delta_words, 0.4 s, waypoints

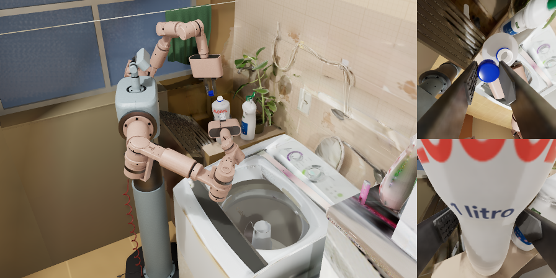R 69 965 1598, -3 19 98, 99 -11 5, 76. L 14 817 1601, 18 98 -1, 92 -17 -35, 30. Camera 1603, 0 56 83, 100 0 0

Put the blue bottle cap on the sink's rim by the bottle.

R right 58 down 4 near 3 tipaway 1 cw 8 tipleft 5 close 41 L right 0 close 30
